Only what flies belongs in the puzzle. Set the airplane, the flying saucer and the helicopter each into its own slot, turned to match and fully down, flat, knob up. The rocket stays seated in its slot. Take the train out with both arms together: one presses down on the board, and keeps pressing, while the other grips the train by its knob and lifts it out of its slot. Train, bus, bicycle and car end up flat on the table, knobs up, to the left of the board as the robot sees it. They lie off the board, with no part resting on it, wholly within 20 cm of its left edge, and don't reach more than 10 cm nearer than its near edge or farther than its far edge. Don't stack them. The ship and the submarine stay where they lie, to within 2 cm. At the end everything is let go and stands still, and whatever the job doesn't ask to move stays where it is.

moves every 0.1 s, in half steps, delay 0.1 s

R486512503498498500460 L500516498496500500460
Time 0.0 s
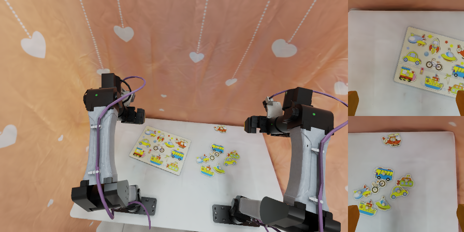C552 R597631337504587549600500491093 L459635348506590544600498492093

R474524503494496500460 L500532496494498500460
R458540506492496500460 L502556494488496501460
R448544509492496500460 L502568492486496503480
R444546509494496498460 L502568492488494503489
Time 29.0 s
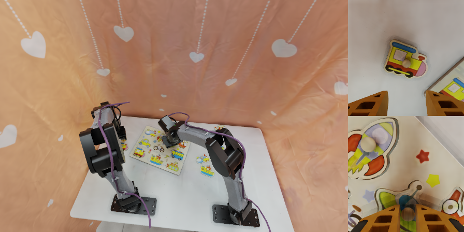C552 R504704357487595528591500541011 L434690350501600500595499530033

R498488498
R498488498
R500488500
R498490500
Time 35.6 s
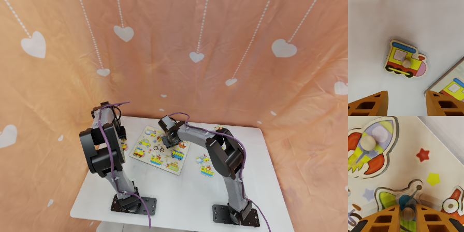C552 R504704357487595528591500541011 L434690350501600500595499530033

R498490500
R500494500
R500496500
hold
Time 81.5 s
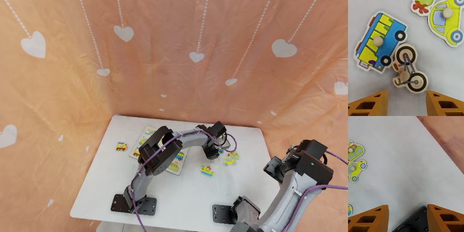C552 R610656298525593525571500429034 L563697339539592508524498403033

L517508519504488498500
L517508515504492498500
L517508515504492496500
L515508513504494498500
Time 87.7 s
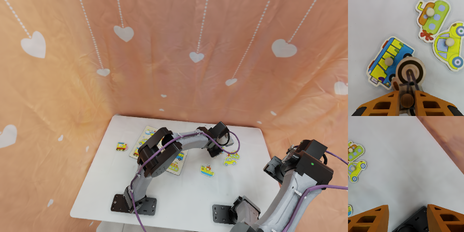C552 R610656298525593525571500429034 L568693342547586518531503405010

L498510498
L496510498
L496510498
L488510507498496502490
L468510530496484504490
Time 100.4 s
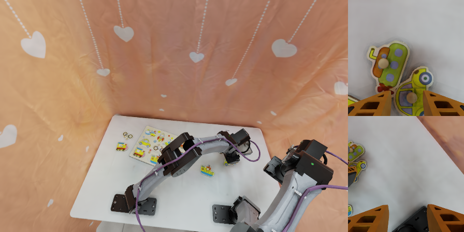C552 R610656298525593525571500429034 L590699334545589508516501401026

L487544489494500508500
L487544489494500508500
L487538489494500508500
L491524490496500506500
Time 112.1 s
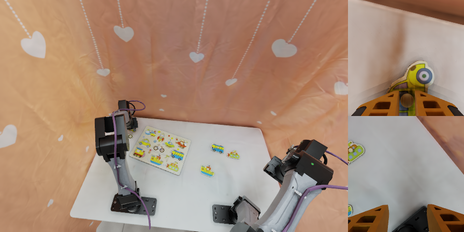C552 R610656298525593525571500429034 L441705386494591541599499516011

L502504500500500500516
L502504498500500500516
L502500498500500500522
L502498496498500500509
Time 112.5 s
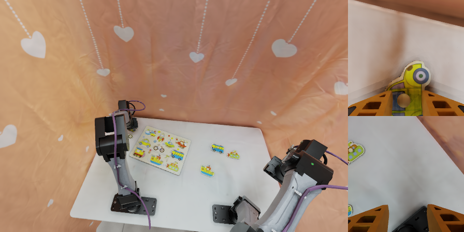C552 R610656298525593525571500429034 L441705387494590542599499516026

L502478496498500500505
L502460496
L504432496
L506406498498502500500
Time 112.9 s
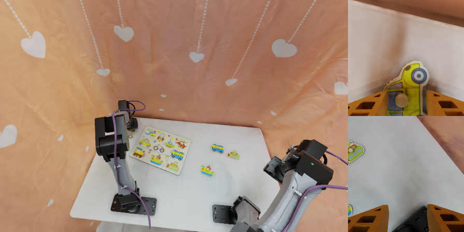C552 R610656298525593525571500429034 L441705386494591541599499516033

L534402504502510500500
L563404508508516502500
L587422507510522501500
L603438506510526501500
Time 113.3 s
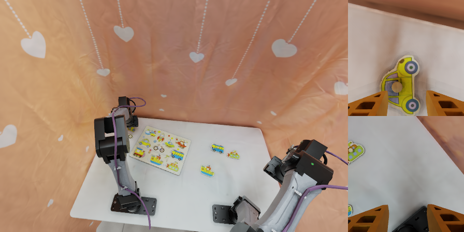C552 R610656298525593525571500429034 L447698386496592540599500511033

L602448502508526500500
L596456497508524500500
L594460493508522500500
L596460491508522500500
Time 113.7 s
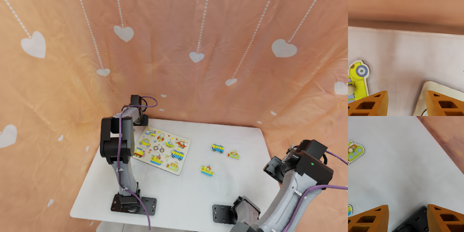C552 R610656298525593525571500429034 L463697387502592540600500497033

L596458493510522499500
L596454495512522499500
L594454495512522499500
L594452497514520497500
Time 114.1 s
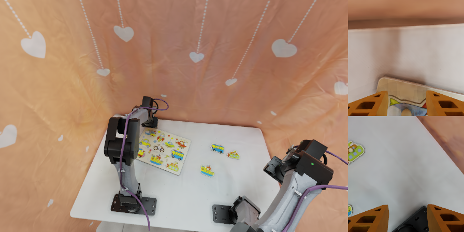C552 R610656298525593525571500429034 L476697385506592539599500486033

L594452495514520497500
L594452495514520497500
L594454495514522497500
L594452495516522495500
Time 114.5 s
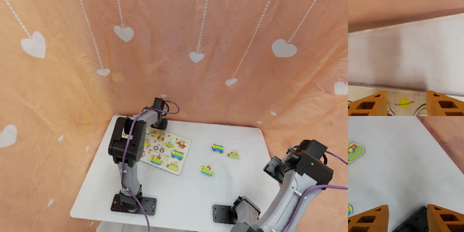C552 R610656298525593525571500429034 L490697382511592538597500474033

L596452495516520495500
L598454494516520495500
L598454492514520495500
L598456494514520493500
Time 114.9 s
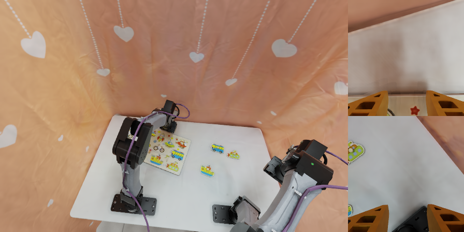C552 R610656298525593525571500429034 L504697379515591538593500463033

L598456496514520493500
L600456498514520493500
L602460496514522493500
L602466492512522493500
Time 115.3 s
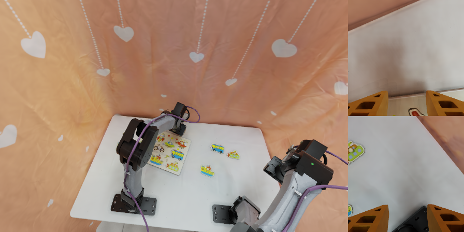C552 R610656298525593525571500429034 L520695374522590538587500451033

L601470488510520493500
L601468488510520493500
L603466486510520493500
L601468484510520493500
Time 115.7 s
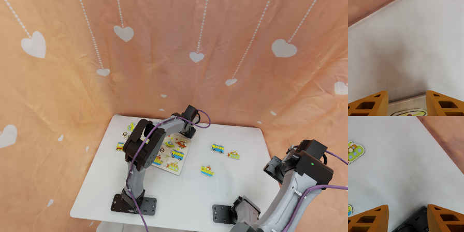C552 R610656298525593525571500429034 L532695371526590536582500442033

L599468480510522493500
L597470477508522494500
L599470472508522494500
L598470470508522492500
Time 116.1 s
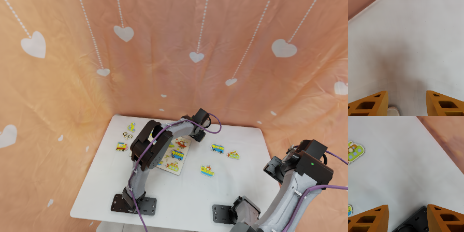C552 R610656298525593525571500429034 L546695366531589534575500433033

L598474466506522494500
L596476465506522494500
L590484467506520494500
L576490468506518494500
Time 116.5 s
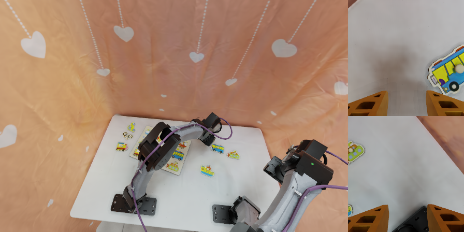C552 R610656298525593525571500429034 L559695360536588532567500426033

L565492474504516494500
L551484489506512494500
L550480497508510492500
L550478495507510490500
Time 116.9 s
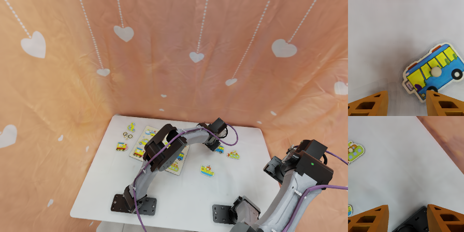C552 R610656298525593525571500429034 L565699355536589529562500422033

L550480493507510490500
L550480493507510490500
L546478495507510490500
L546476497507510490500
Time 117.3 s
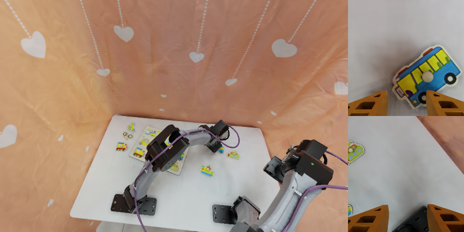C552 R610656298525593525571500429034 L568701353537589528560500420033

L546476497505510490500
L546478495505510490500
L542474496506510492500
L536472498508508492500
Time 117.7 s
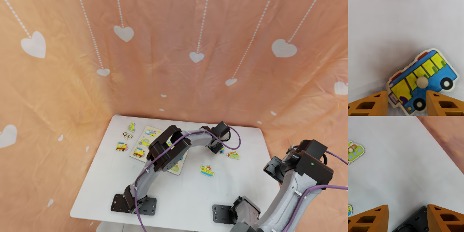C552 R610656298525593525571500429034 L570703353538588528560500420033

L534468500508508492500
L532468500506508492500
L530470500506508492500
L530468500506508492500
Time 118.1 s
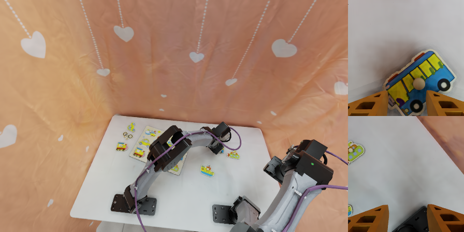C552 R610656298525593525571500429034 L571702353539588528559500419033

L526474501506506494500
L518482499504506496500
L508490500
L502496500
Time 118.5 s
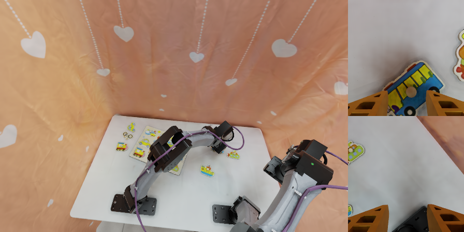C552 R610656298525593525571500429034 L574699353541586529557500418033

hold
hold
L504508498
L506514496
L506520496
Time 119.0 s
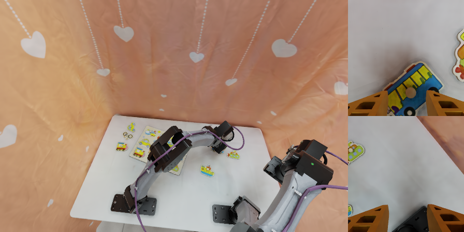C552 R610656298525593525571500429034 L574699353542586529556501417033

L504526494
L500532492
L498536492
L493536490
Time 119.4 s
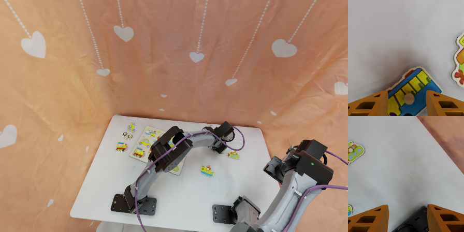C552 R610656298525593525571500429034 L576700353543585530556501417033

L491536490496498502492
L489536489496498504492
L487536487494498504495
L487534487494498506500
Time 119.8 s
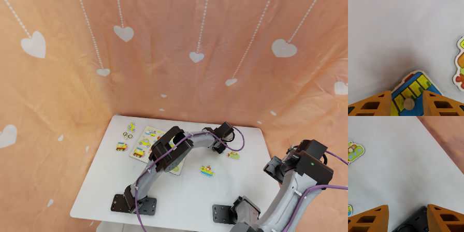C552 R610656298525593525571500429034 L576701354544584531556501417026

L485532487494498506500
L485532487494498506500
L485532487494498506500
L487528489494498506500
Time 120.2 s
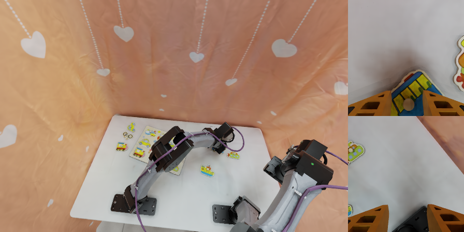C552 R610656298525593525571500429034 L576702353544585530556501417026

L492518492
L496506496
hold
hold
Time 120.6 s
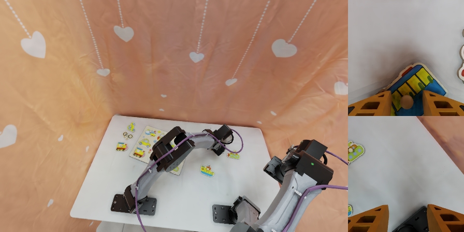C552 R610656298525593525571500429034 L575705352542586529556500417026

hold
L498498500500500500474
L498498500500500500474
L498498500500500500490
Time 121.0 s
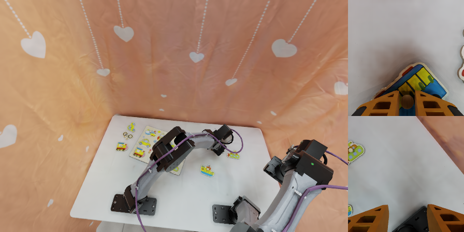C552 R610656298525593525571500429034 L575705352542586529556500417010

L498498500500500500490
L498498500500500500490
L500488500502500498490
L502478502
L504462504504500494490
L506444506507500490490
L508430506509500487490
L510416507509500485490
L513418509509500485490
L513428509509500487490
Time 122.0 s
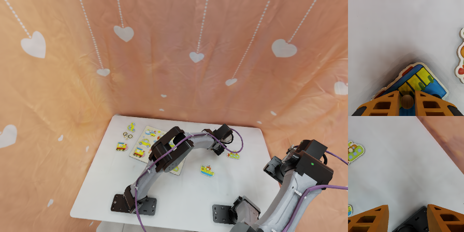C552 R610656298525593525571500429034 L575702352543585530556500417010

L510442507507500490490
L508450506505500490490
L508450506505500490490
L508450506505500490490
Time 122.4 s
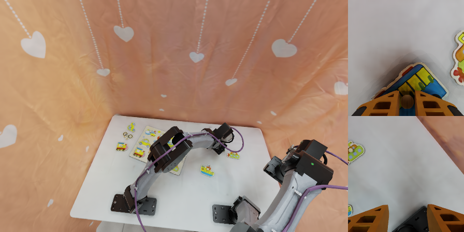C552 R610656298525593525571500429034 L575700352545584531556500417010

L508454506506500492490
L506470504504500494490
L504488504
hold
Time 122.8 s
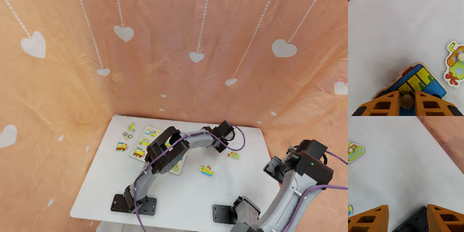C552 R610656298525593525571500429034 L576694353548582533556500417010

hold
hold
hold
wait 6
L500504500
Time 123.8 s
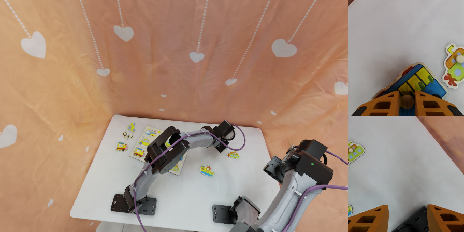C552 R610656298525593525571500429034 L576694353548581533556500417010

L500506500
L498506500
L484498509500496502490
L471492518500490502490
L450484529498484502490
L428476542498478502490
L411474549500472502490
L403474548500470504490
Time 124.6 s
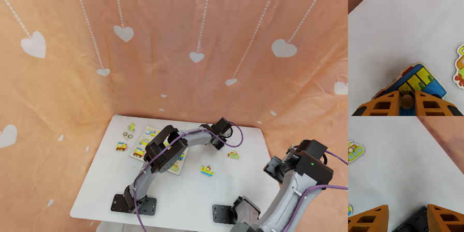C552 R610656298525593525571500429034 L572693358546582535561499421010

L402484542500472504490
L400494540500472506490
L396500538500470506490
L396498538500470506490
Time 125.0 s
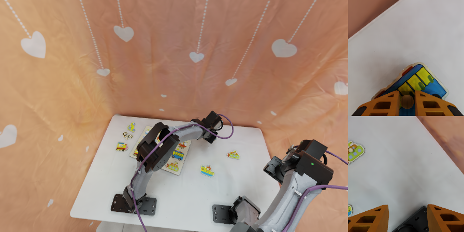C552 R610656298525593525571500429034 L560690365542582539571498430010

L398494538502470504490
L400490538502470504490
L398492536502470504490
L400492536502470504490
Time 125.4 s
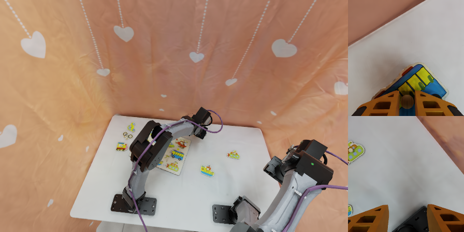C552 R610656298525593525571500429034 L546690371535583543580497440010

L398496532502470506490
L398496530502470506490
L395496526502470506490
L395496524502470506490
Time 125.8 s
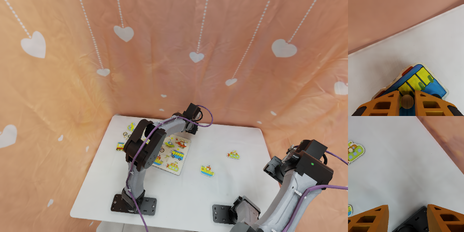C552 R610656298525593525571500429034 L533690378528583547588497452010

L393496522502470506490
L395496522502470506490
L395496520502470506490
L395496518500470506490
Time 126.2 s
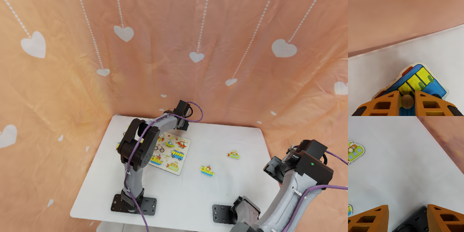C552 R610656298525593525571500429034 L517690384520584551594498467010

L395496514500470504490
L392496510500470506490
L392500504498470506490
L392500502498470506490
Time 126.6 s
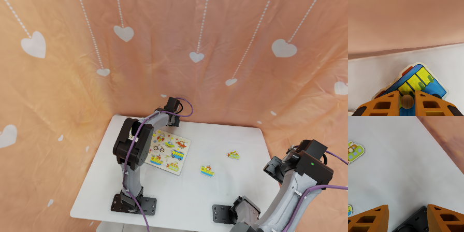C552 R610656298525593525571500429034 L503689388513583553598497481010

L391502494498470506490
L391502488496470506490
L393502484496470506490
L393498486498470506490
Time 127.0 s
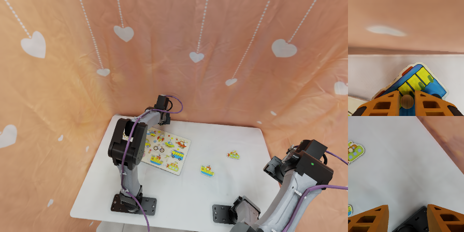C552 R610656298525593525571500429034 L489689390506584554600497495010

L393502482496470506490
L393502482496470506490
L395502482496470506490
L395504480494472506490
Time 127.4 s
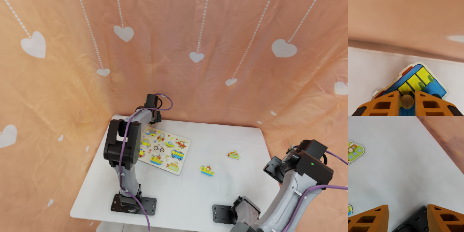C552 R610656298525593525571500429034 L475689391499584554600497507010

L395502478494472506490
L397502480494470506490
L399500482494470506490
L399500486494470506490
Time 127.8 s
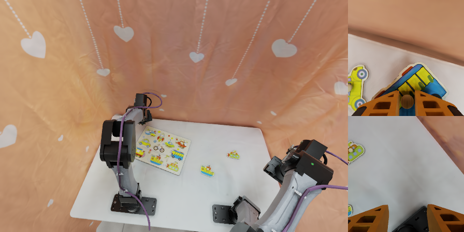C552 R610656298525593525571500429034 L460690391491585552598497521010

L399498492496470506490
L398498498496470506490
L400512498494470504490
L402526496490470505490
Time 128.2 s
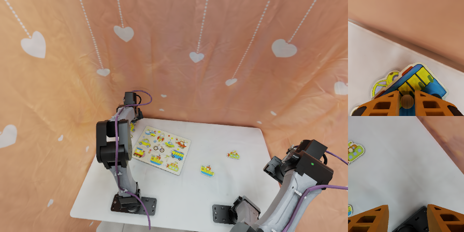C552 R610656298525593525571500429034 L444687392483584552593496537010

L411546491488472503490
L425552488488476503490
L439550489490480505490
L458536492494486504490
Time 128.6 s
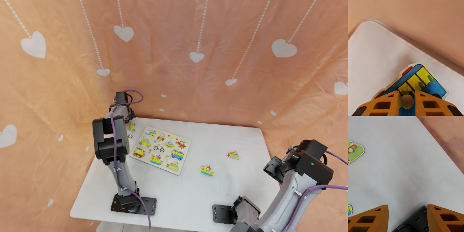C552 R610656298525593525571500429034 L434691392478586547589497546010

L462528498498488506490
L464524502500488506490
L462528504500488506490
L464530502498488506490
